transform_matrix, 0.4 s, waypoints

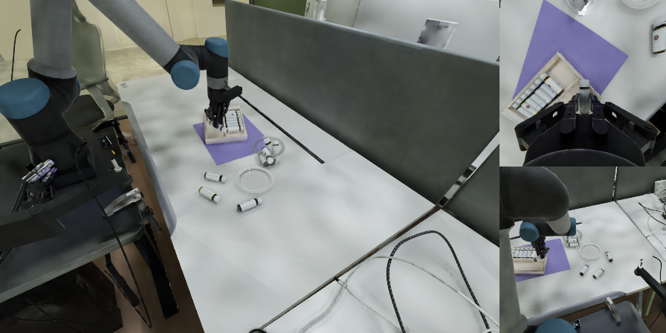R 530 -37 97, -6 6 -100, -89 -45 2, 22. Camera 218 -810 583, 38 64 -66, 86 -51 0
matrix: 0.446 -0.893 -0.059 0.530 -0.891 -0.449 0.062 -0.037 -0.082 0.025 -0.996 0.097; gripper: 0.022

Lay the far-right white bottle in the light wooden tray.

matrix: 0.914 -0.390 -0.113 0.573 -0.387 -0.921 0.047 0.103 -0.122 0.000 -0.993 0.085; gripper: 0.010
